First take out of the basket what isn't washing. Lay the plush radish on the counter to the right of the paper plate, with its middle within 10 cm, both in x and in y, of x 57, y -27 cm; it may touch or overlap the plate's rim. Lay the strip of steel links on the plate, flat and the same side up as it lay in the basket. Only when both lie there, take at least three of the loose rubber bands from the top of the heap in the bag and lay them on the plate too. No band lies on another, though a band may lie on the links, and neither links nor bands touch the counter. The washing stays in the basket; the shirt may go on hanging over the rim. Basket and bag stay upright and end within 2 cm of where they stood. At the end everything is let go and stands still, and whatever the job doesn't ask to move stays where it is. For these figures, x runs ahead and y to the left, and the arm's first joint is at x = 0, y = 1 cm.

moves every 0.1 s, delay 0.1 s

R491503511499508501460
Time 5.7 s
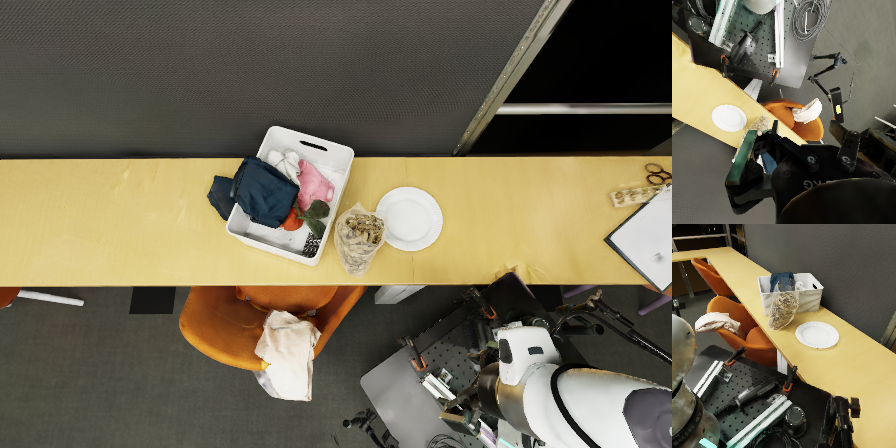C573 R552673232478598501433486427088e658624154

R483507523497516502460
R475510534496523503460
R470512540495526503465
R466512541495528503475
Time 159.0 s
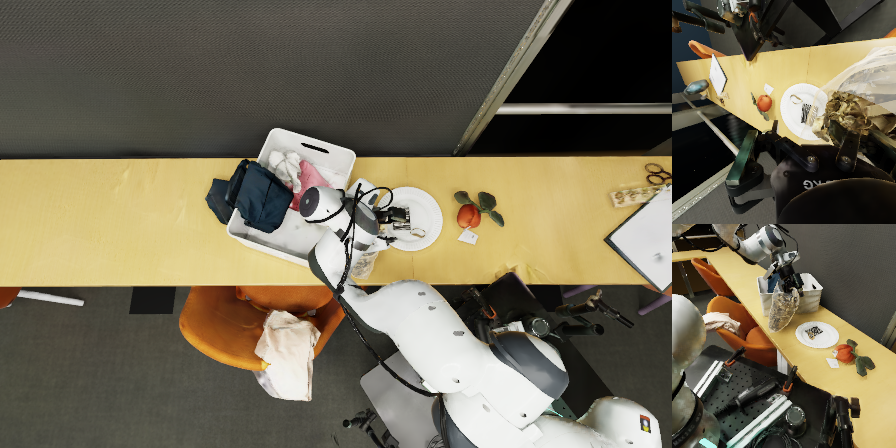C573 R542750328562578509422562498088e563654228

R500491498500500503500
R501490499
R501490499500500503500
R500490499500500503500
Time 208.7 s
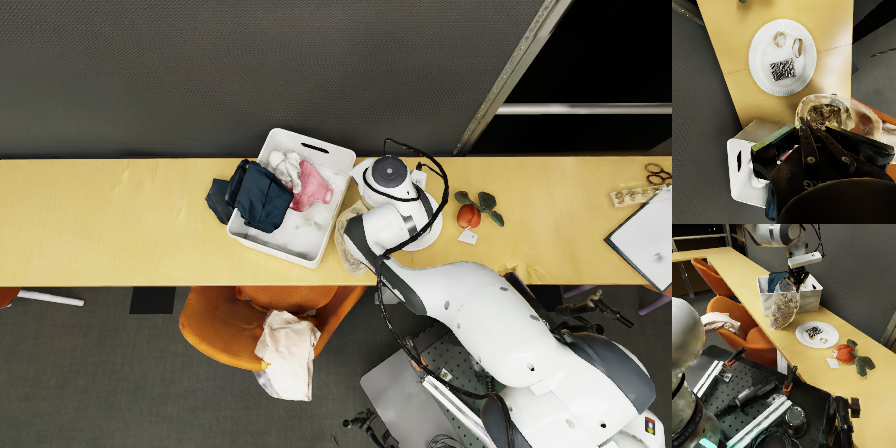C573 R529744335502599511481512402002e577635228

R496499487
R496499489
R498499492
R499499495
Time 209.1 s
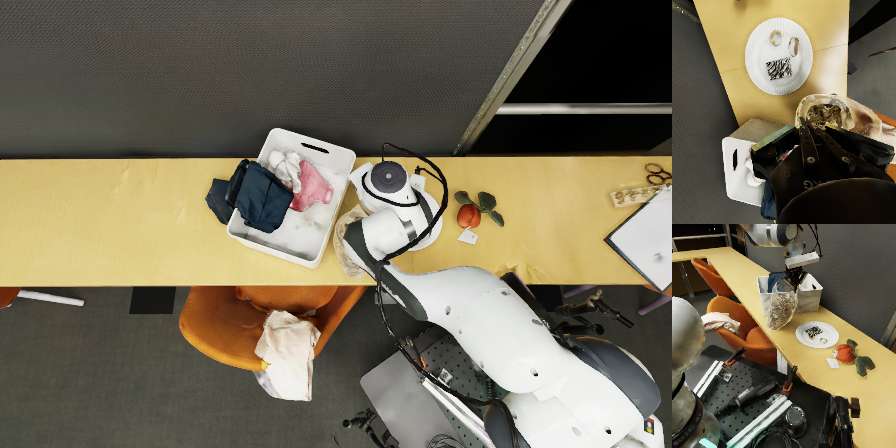C573 R528744332502599511482511402002e578634226

R499499497
R500499498
R500499498
hold
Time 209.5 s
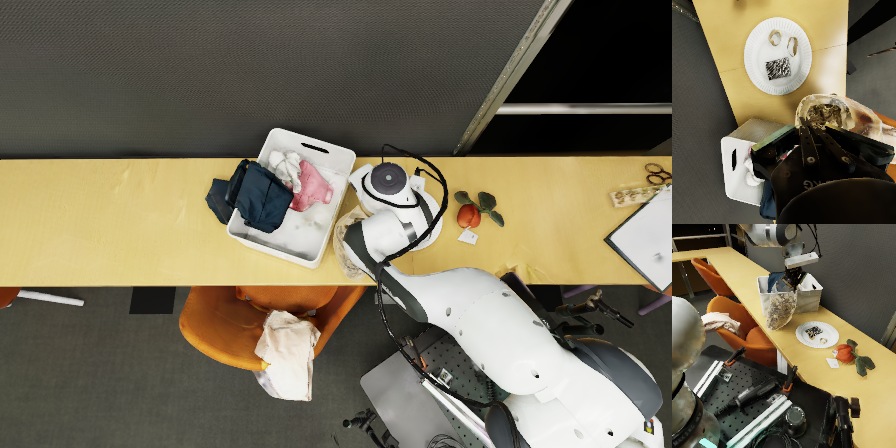C573 R528744331502599511482511402002e578634226

hold
hold
hold
R500499501500500500540
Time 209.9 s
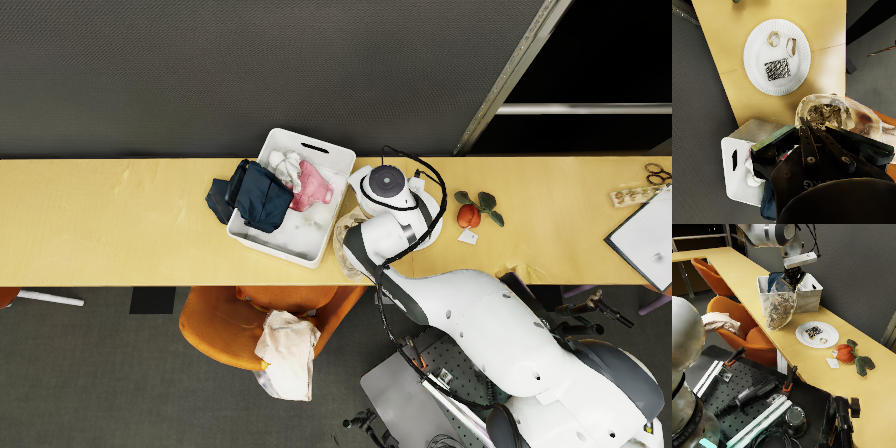C573 R528744331503599512481512403002e578633225

R500499502500499500540
R500499502500499500540
R500499502500500500540
R500500502500500500540
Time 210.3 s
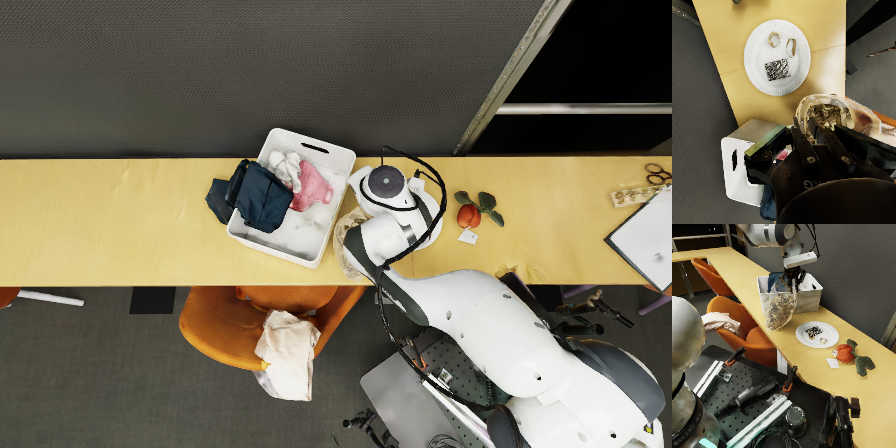C573 R528744331503599512481512403030e578633225

R500500502500500500540
R500500502500500500540
R500500502500500500534
R499500502500500500524
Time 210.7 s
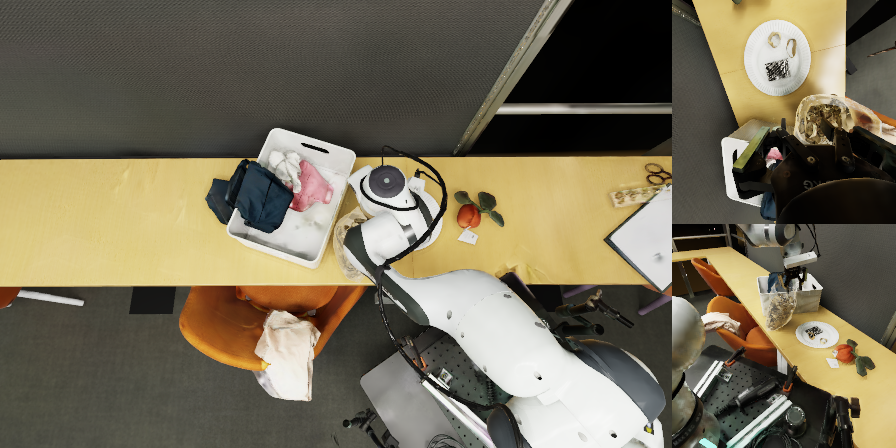C573 R528744331503599512481512403064e578633225

R499500501500500500515
R499500501500500500505
hold
hold
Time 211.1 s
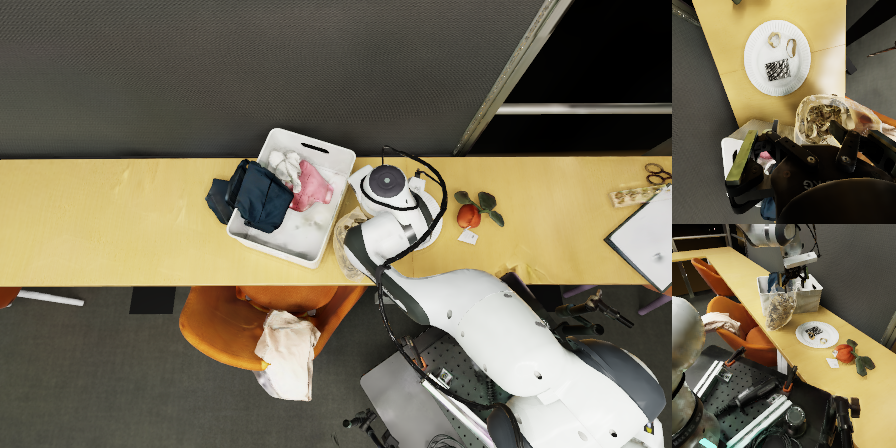C573 R528744331503599512481512403088e578633226

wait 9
R496502501498506504500
R493502502497512509500
R490503503497517512500
R488503504497519515500
R489503503498515512500
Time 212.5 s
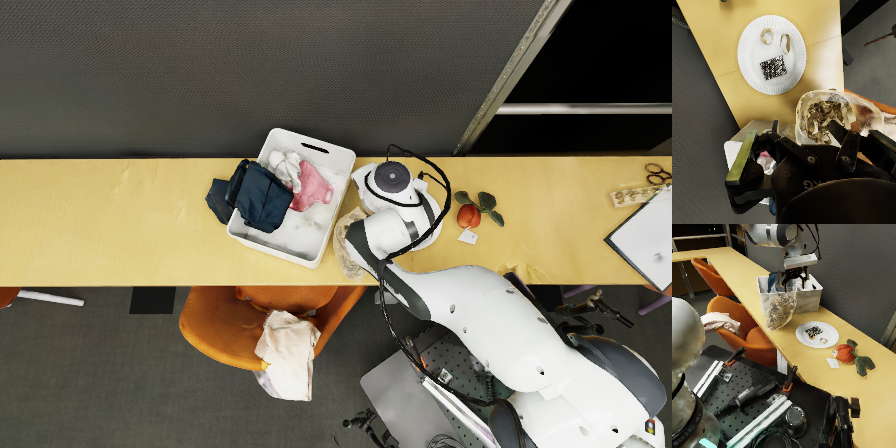C573 R527745331497600509471508405088e579633227

R488503503499515513500
R488503502500516513500
R489502501500515512500
R494503499500510508500
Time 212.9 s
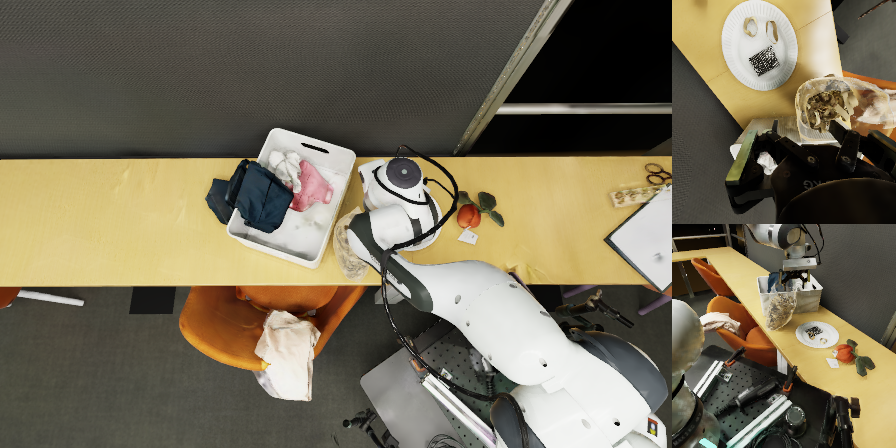C573 R524745333487599509457502410088e580634228

R498502498501506505500
R499501498501504504500
R500501497501503503500
R500500497501503503500
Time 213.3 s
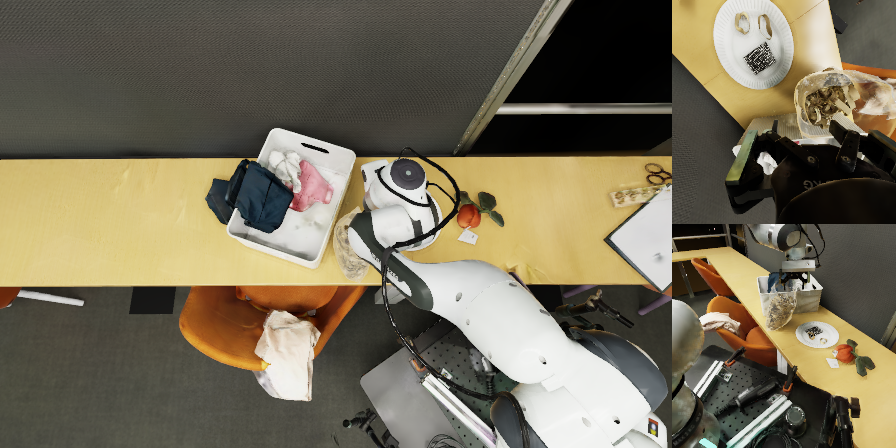C573 R522745333484598509452501412088e580634228

R501500497500502502500
R501499496
R500498497
R499498498
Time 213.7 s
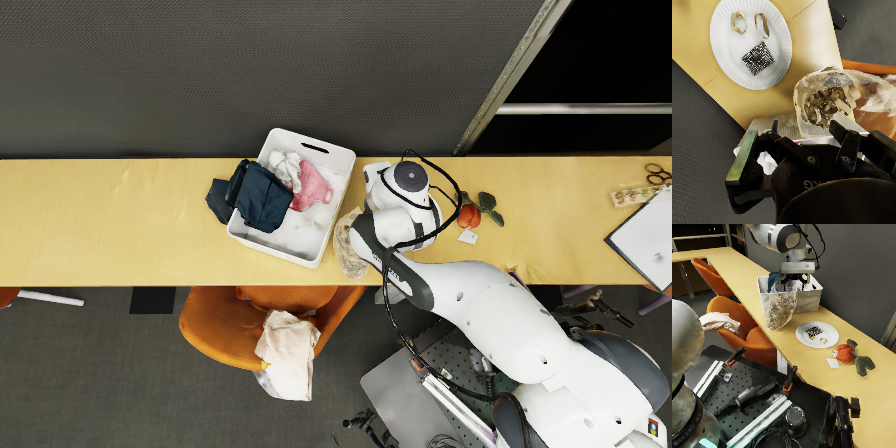C573 R523746333483598510450500413088e580633228

R499498499
hold
hold
hold
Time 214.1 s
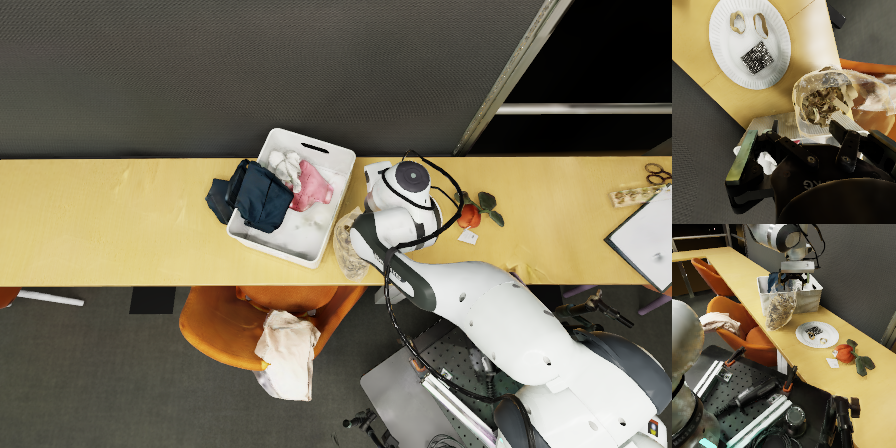C573 R522745332482598510450500413088e581633228

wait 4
R499509500502497500500
R496517499503495501500
R495522499505494502500
R494524499505494503500
R496522502506495503500
R497519504506496503500
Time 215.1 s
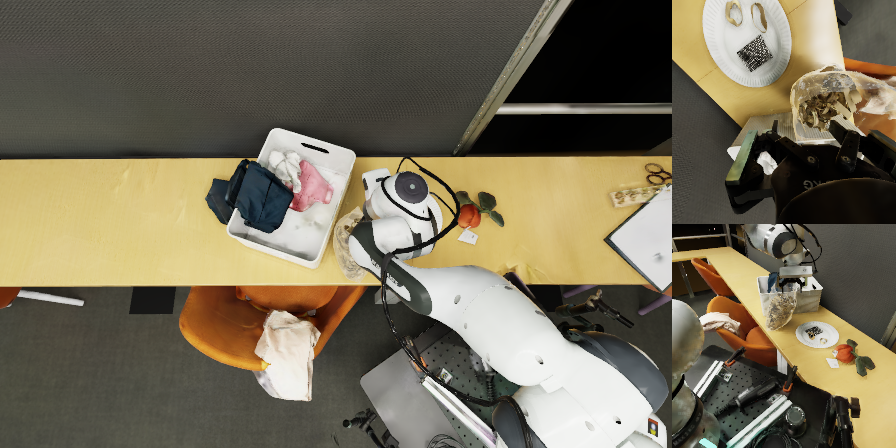C573 R521750331480597513453502412088e580633228

R500515506506500501500
R503513507505504499500
R505510507504509496500
R507509507504513493500
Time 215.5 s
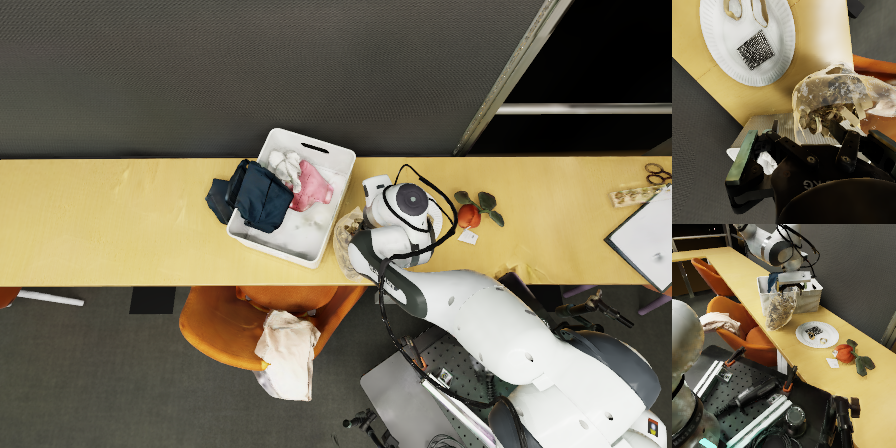C573 R521754331479596518452506412088e578634227

R509508507504516490500
R510508507504518488500
R508507506503513490500
R510507506503511489500
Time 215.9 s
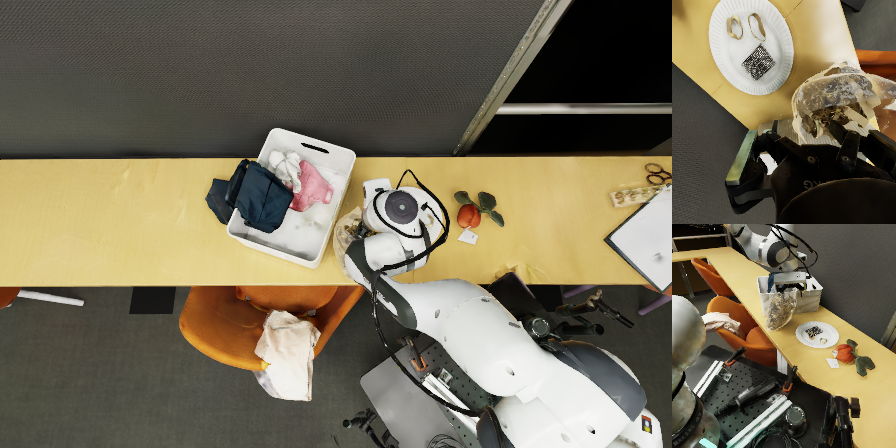C573 R523755332489597523440512421088e574636224

R511505507504510488500
R509503508503508489500
R507503508505505488500
R507502508506503486500
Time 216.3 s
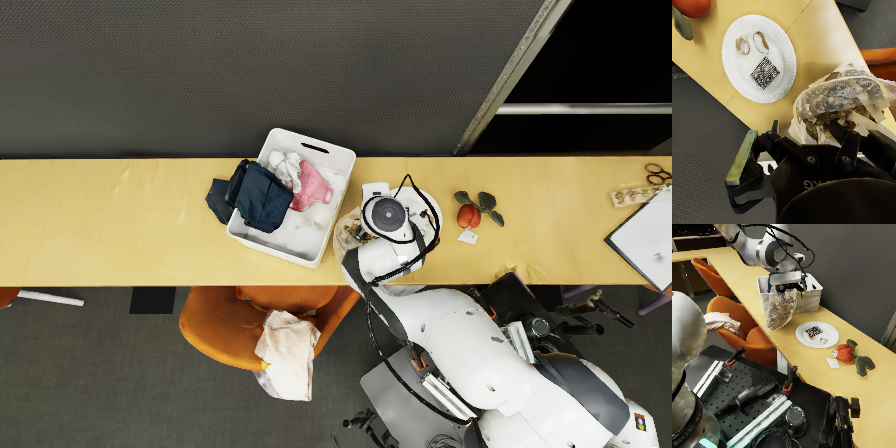C573 R526756332499596527434519428088e570638220

R507503509507498487500
R506503510508494488500
R503502509506494491500
R502502509504496494500
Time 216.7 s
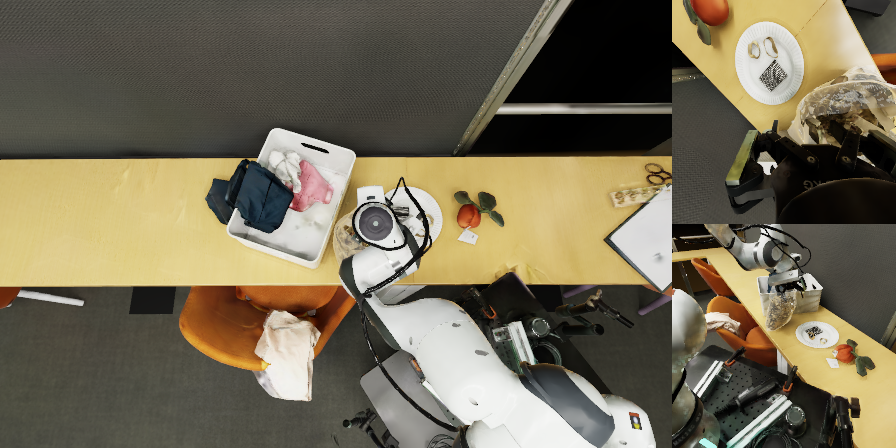C573 R528756333507594532437529428088e566641217

R502501507503497496500
R501500506502498497500
R501500506502498497500
R501500506502498497500
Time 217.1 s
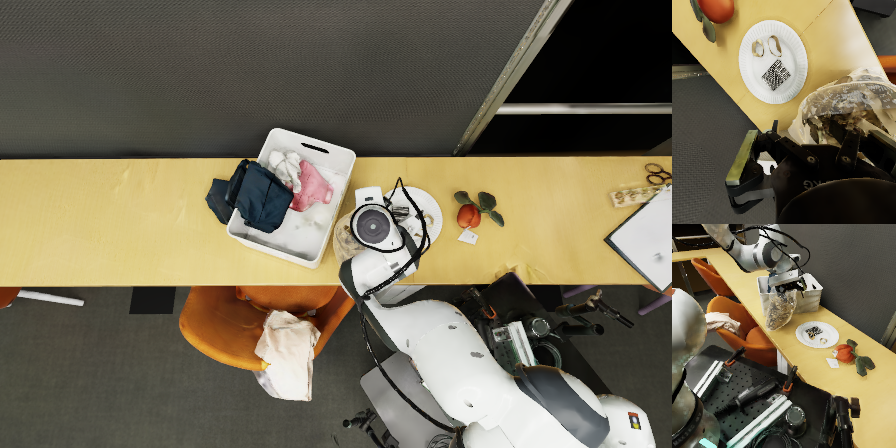C573 R528757333509594534439532428088e565642216

R501500505502499497500
R500501504
R499501503
R498501502
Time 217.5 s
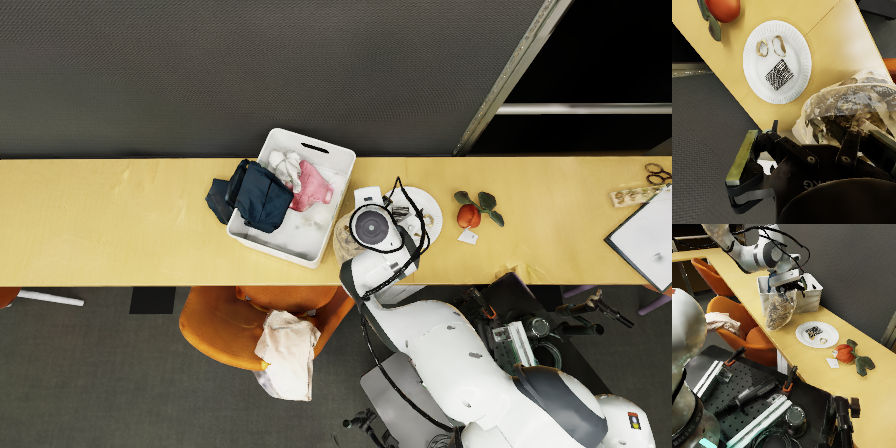C573 R529757334511593535441534427088e565642216

R498500502
hold
hold
hold
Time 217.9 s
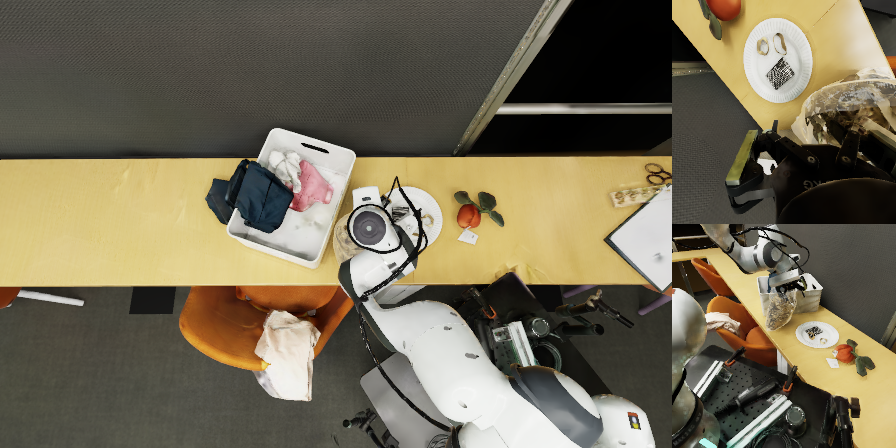C573 R528757335511593536441535428088e564643216

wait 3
R498499501502495501500
R495498503504489502500
R492498504507484504500
R492499503507481505500
R493498502508480502500
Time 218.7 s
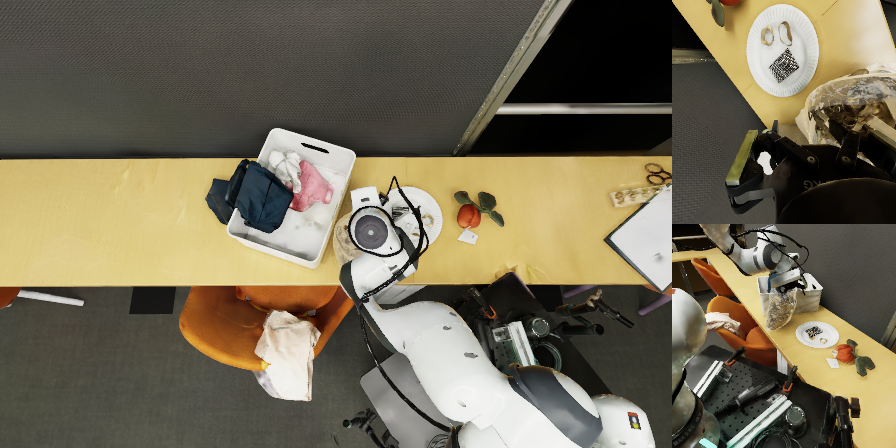C573 R526756337507590542446539425088e564643216

R495496501508479500500
R497497497505484499500
R499498494502489500500
R501497494500494500500
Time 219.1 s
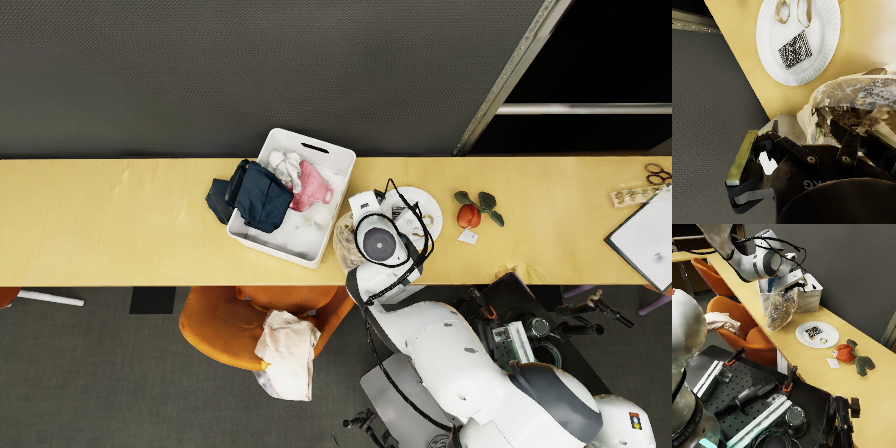C573 R524755340501587550458546422088e565643217

R503496494499496500500
R504494494498497499500
R505493495498497499500
R507492494497498497500
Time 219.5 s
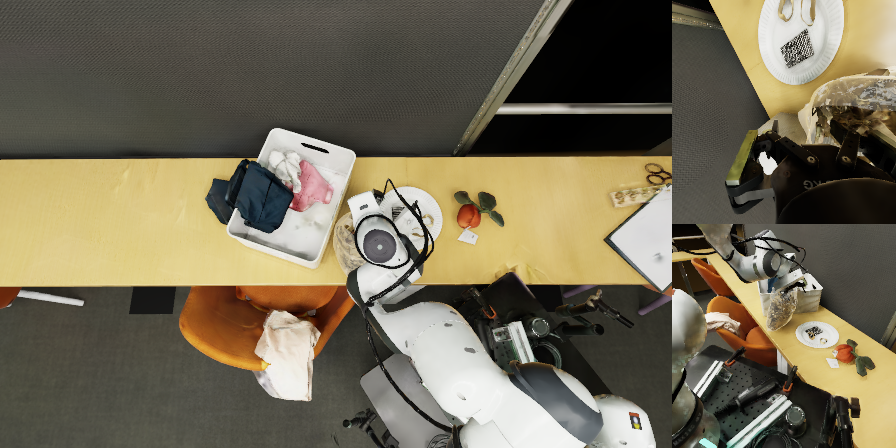C573 R524755340500586551461547421088e565643217

R508491494496499496500
R508491493495499495500
R507490493495498495500
R506491493495497495500
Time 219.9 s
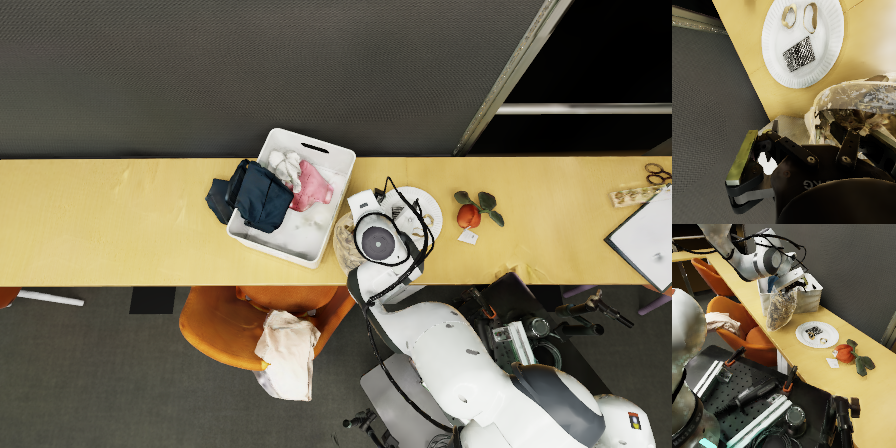C573 R526754340504587549463547420088e565642216

R506491493496497495500
R505492494496497496500
R503493494497497498500
R502494494497497499500
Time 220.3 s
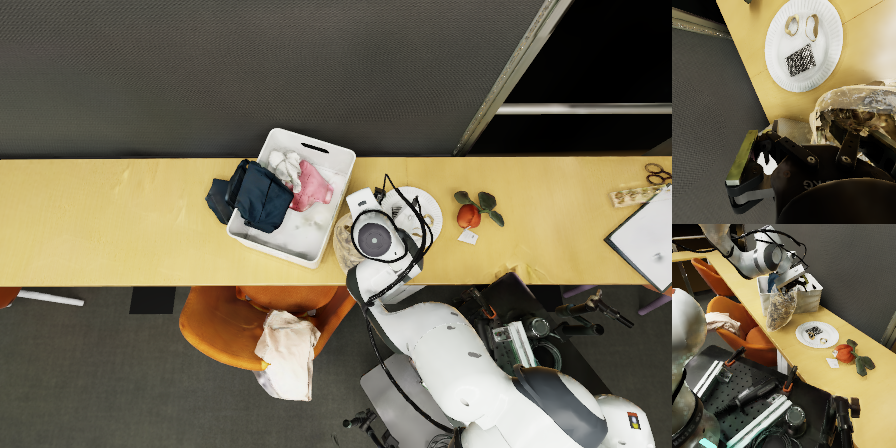C573 R527753339507588548465547419088e565642216

R501495494498497500500
R501495494498498500500
R501495494498498500500
R501496494498498500500
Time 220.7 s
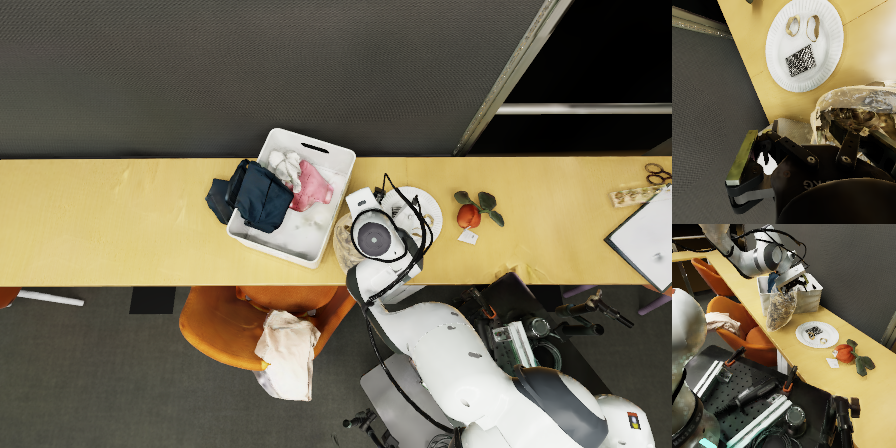C573 R527753339507588547466547418088e565642216

R502497494
R502498495
R502500496
R501502497
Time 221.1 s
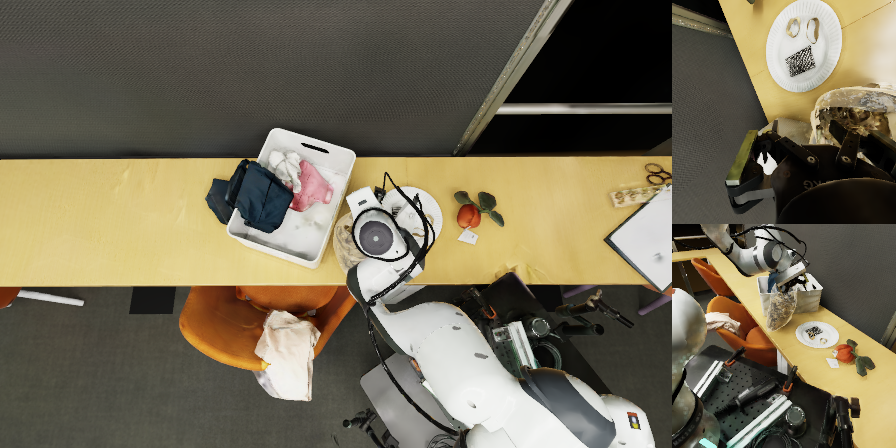C573 R527752338507588546468546417088e566640216

R500502498
R499502500
hold
R499501502
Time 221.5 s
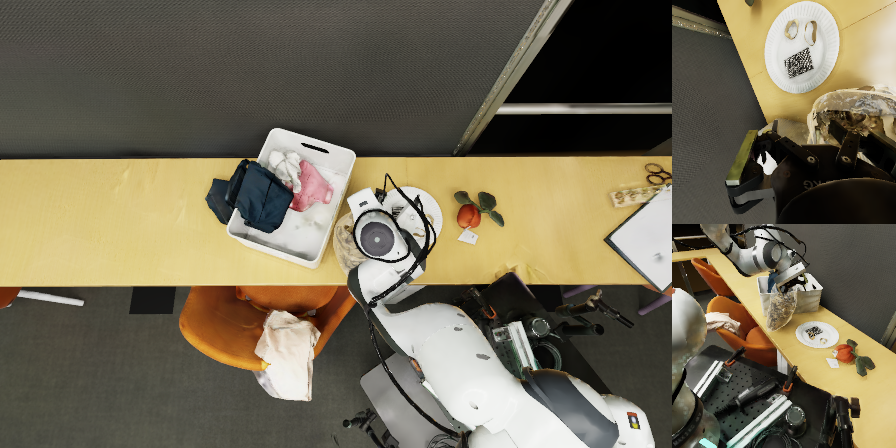C573 R528752337507589546468545417088e567639215

R499501502
R499501502
R499501502
R499501502
R499501502
R499501502
R499501502
R499501502
R499501502
R499501502
R498497502499498502500
R496493502497496504500
R494488503497493506500
R491483503497491508500
R488479503498490510500
